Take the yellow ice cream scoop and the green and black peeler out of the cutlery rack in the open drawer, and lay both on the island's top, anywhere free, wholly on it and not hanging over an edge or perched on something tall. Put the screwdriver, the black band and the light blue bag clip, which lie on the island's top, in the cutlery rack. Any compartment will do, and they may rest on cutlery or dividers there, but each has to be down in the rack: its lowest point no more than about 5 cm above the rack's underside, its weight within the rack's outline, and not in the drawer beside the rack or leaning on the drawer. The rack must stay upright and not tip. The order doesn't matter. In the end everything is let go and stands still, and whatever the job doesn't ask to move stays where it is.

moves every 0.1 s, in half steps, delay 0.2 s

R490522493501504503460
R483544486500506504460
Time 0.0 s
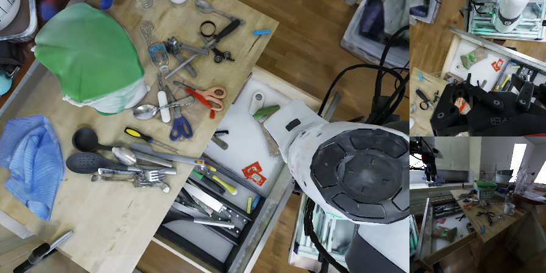C582 R553627260527596511486515402088e649558219

R464584474499512511460
R452616463500518513460
R442640455499522515467
R440652452499524515476
R436656450498526517485
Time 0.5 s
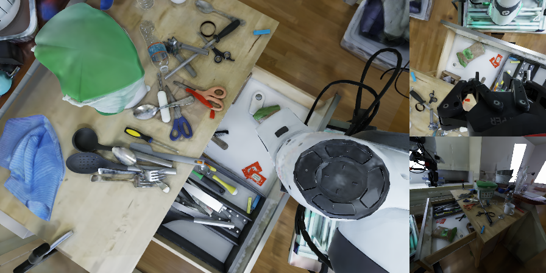C582 R549635258523597510482514403057e648558219

R436658450498526517495
R436656450498526517500
R434656449498526517500
R434656449498526517500
R433658448498526517500
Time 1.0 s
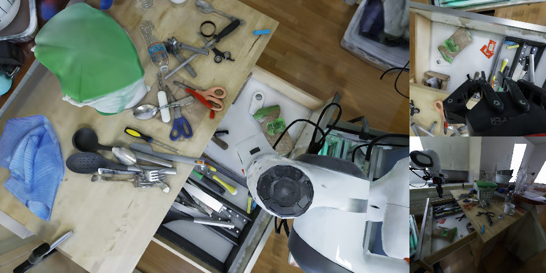C582 R537667249512599507466511407033e637555222

R433660448496526516500
R433662448496526516500
R433656451496526516500
R436650454497524514500
R446624464497520510500
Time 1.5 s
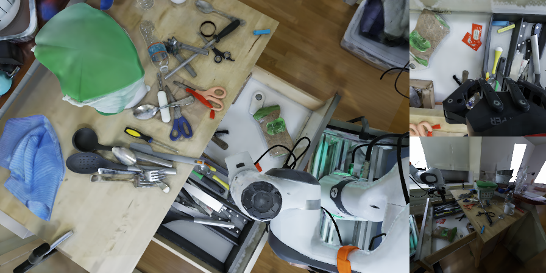C582 R526694240500600505451505413033e615554226

R453598473496516507500
R463560485497510505500
R470532493500506504500
R479512500
R485502503
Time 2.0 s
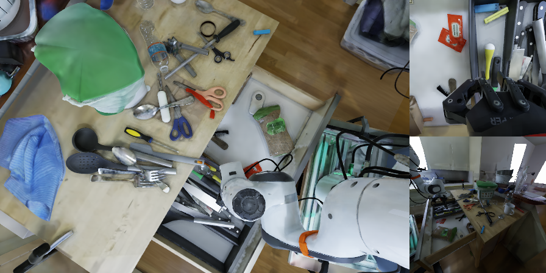C582 R519714234495600503443500418033e592559232

R487498502
R489500503
R492500502
R495502502
R497502501
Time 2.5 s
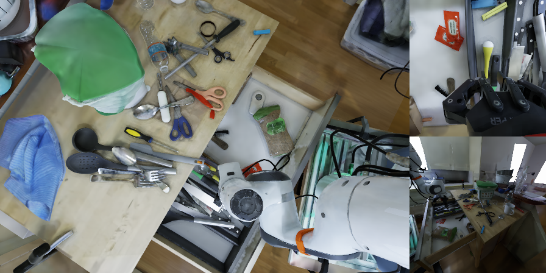C582 R518714234494600504442500418033e590560232

hold
hold
hold
hold
hold
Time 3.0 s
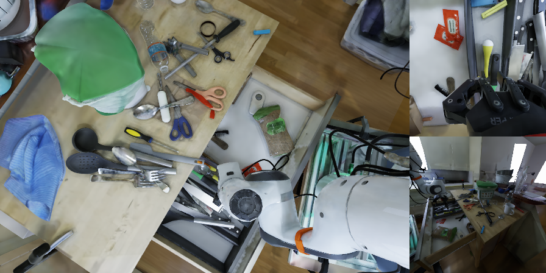C582 R517714234494600504442500419033e590560232

hold
R501522503500500500488
R500546504500502500488
R502564505498502499491
R500576504
R495576504
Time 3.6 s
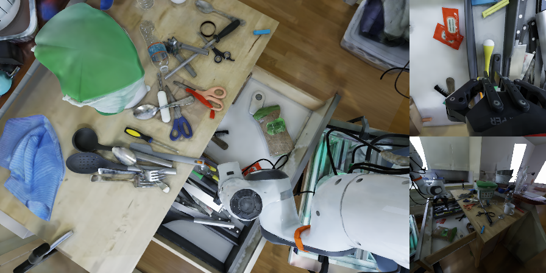C582 R517717235493600505442500419022e587561233

R492572502
R490558502
R491546500
R491536500
R493530501
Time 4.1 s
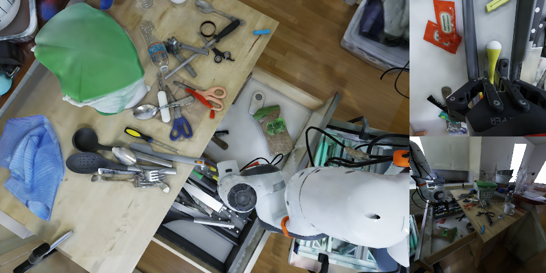C582 R518729236494600503441499419021e576568234

R494518499
R496510500
R496504500
hold
hold
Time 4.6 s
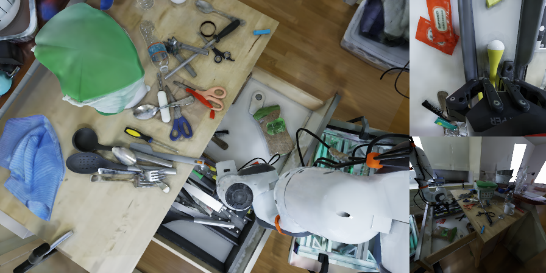C582 R517734235495600503441500419021e571571234

hold
hold
hold
R500498500500500500478
R500498500500500500478
R502498501500500500481
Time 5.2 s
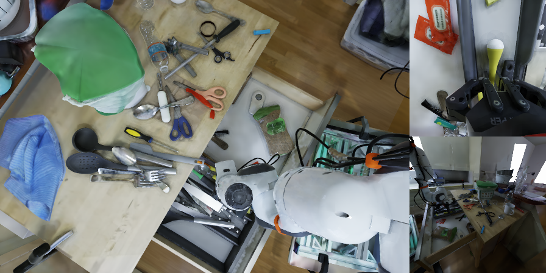C582 R516734236494600504441499419020e571572234

R502498501500500500486
R502498501500500500486
R502498501500500500486
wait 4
R502480501
R502460501
R503432499
R510408498
R520392497
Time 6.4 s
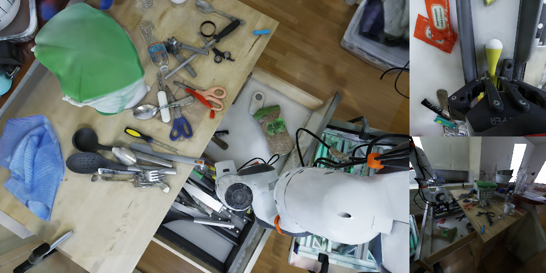C582 R516733236494600504441499419014e571571234

R530384495
R537398495
R540414494
R536444497
R530466500
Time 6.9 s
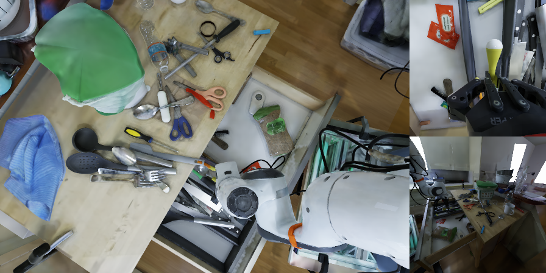C582 R515717234493600504440498420014e586562233

R522484501
R517492502
R515494501
R512494502
R510494503
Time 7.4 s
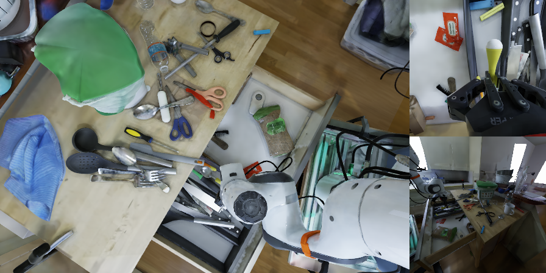C582 R518712234493600504440499420014e593558231

R506494501
R504496500
hold
hold
hold
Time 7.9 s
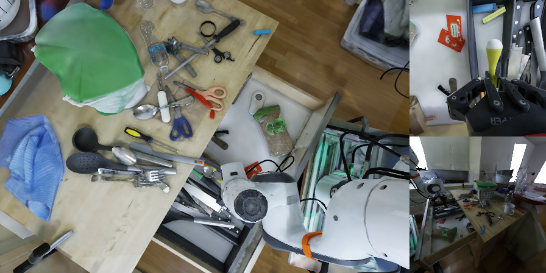C582 R520711234494600504441499419014e595558231

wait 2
R493478492
R487454482
R477412467500498500490
R469376456
R463348446502496501490
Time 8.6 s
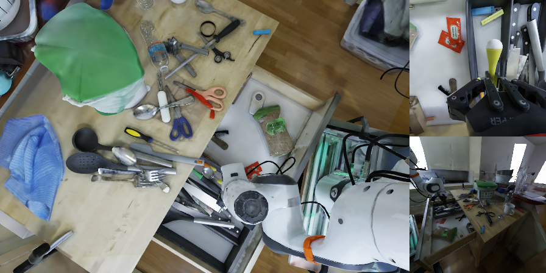C582 R520710233495600503441499419014e596557231

R460332440504494502490
R451332435503494504490
R441336437501494503490
R411360441
R383384447498496499490
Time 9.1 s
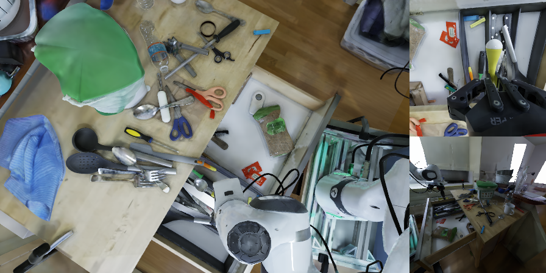C582 R513682223494600504443500418014e614553223

R350428458
R325466467497498496490
R305504479
R294528487501500494490
R287540490501502494490
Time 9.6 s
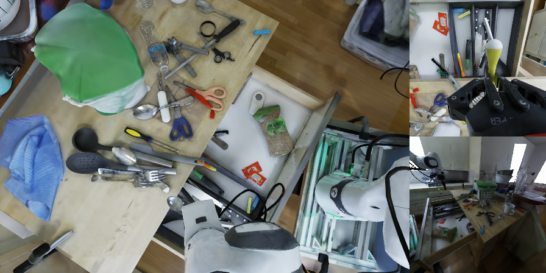C582 R494660215491600503448498415014e611554223

R286540489
R286538489500502496490
R286536489
R304550493
R321566495505502498490
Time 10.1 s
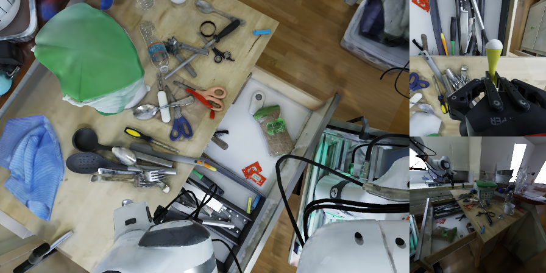C582 R462663213493600502450498413014e582564228

R363592497505504498490
R398610500507504499490
R433612503507504499490
R455604503509504500490
R464580503508504502490
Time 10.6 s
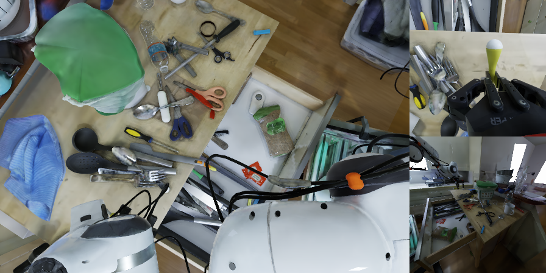C582 R441671211494600500451497413014e561581229

R469562504509504505490
R471548503508504506490
R473544504508504506490
R477536506509504505490
R478530507509504505490
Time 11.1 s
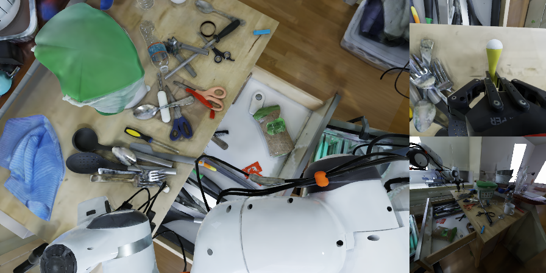C582 R438684211497600499451498413014e555588229

R478526507509504505490
R478522504509504505490
R478522504509504505520
R478522504509504505520
R480522503507504504520
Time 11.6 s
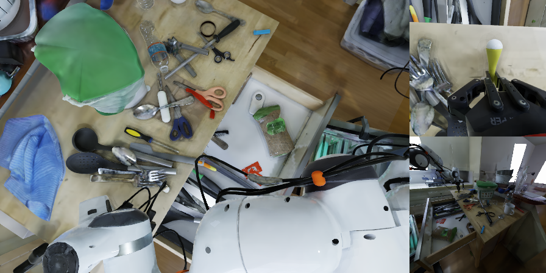C582 R438686211496600500451498413014e554589229

R486518501505504503512
R491512500
R496504503
hold
R503494504
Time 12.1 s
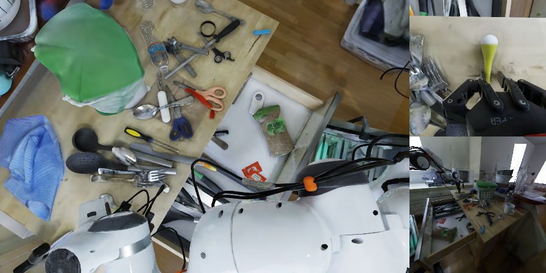C582 R435689211494600504449500414034e553591228

R504496502
R504498500
R507498499
R507498499
R507498499
R507498499
R507498499
R507498499
R507498499
R507498499
R505498498
R504498500
R504498500
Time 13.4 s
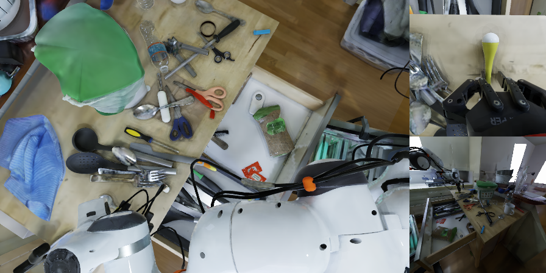C582 R434689212494600504449500414034e553591228

hold
hold
hold
hold
hold
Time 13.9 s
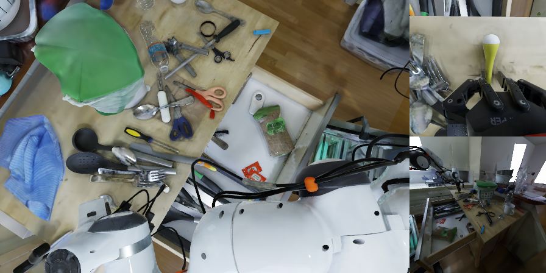C582 R435689212494600504449501414034e553590228

hold
R498476499
R498452499
R500416504
R502388510
R512392545501490507508
R523408580502482513508
R539448618503472515505
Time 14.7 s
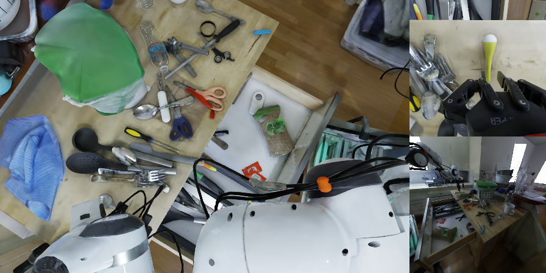C582 R435678213493600505449501414035e556586229

R550482643504468518500
R558502654505466521500
R563510654506466523500
R565508650506464523500
R565504646507464524500
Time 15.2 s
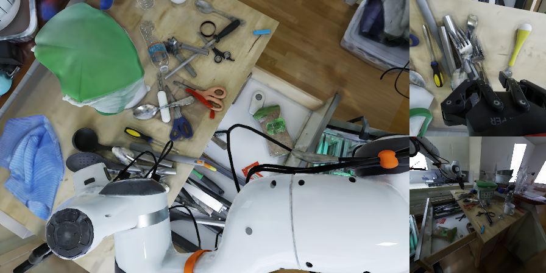C582 R440669237483598506462499407041e567575236

R561500635507466524500
R555496627506468523500
R543496598506474519500
R530494575505478516500
R513492539503484511500
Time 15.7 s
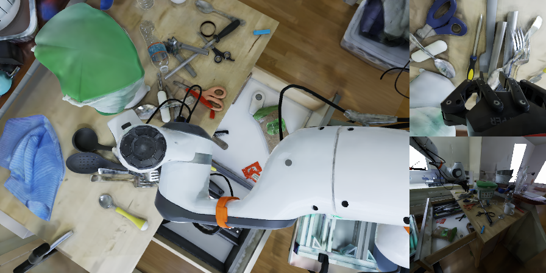C582 R451671266469595505481499402041e579567243

R500492513502490508500
R491490500501492507500
R487490495501494507500
R488492498502496505500
R489492503502496505500
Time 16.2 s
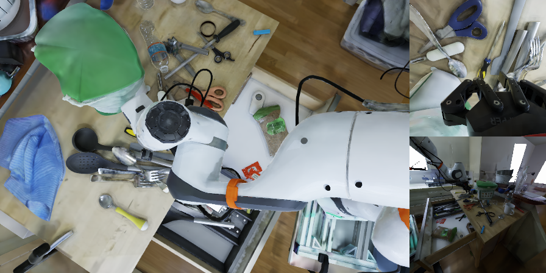C582 R455671273465594504487500401041e583565245

R491494504
R494496503
R496498503
hold
hold
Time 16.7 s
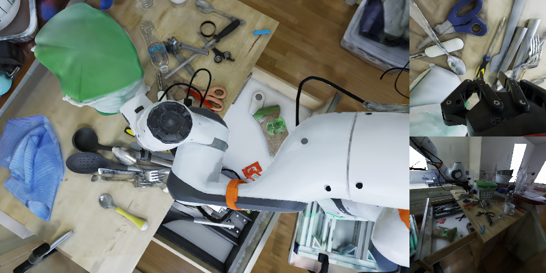C582 R454670272463593504489500401041e583565245

hold
R480510512500518500500
R461518522500536500500
R444532529500546500500
R430546528500548500500
R431560522501534498500
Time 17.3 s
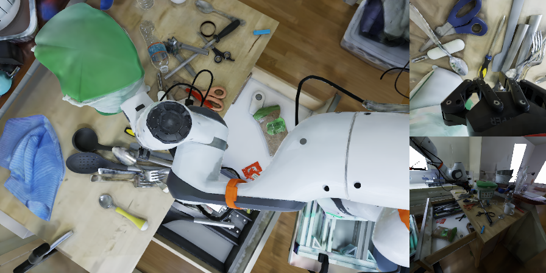C582 R453670274463593506484499401041e583566245

R439570521501522498500
R446570521503512499500
R451566519504508500500
R460556515504506500500
R468546510504504500500
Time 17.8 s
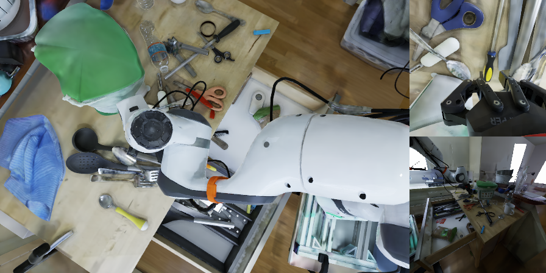C582 R446679277465593511466498406041e573572246

R474538506
R479534505
R481524506
R482518504
R482512504
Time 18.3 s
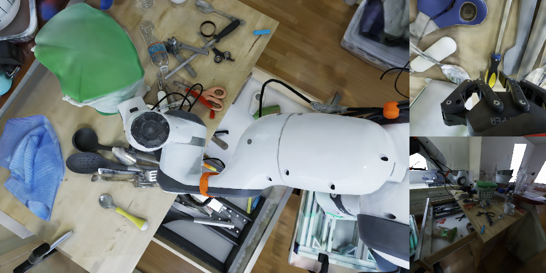C582 R444686278465593511465498406041e569576248

R482508504504504500500
R482508504
R484510505
R486510501
R490508502
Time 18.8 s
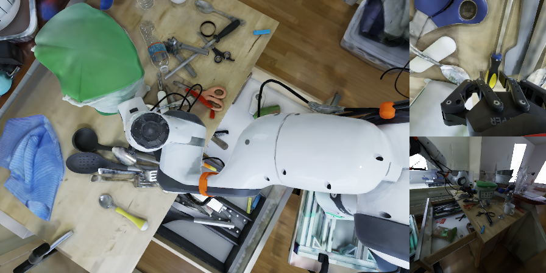C582 R443687279465593512465499406041e568577248

R495504502
hold
hold
R504498502
R503498499
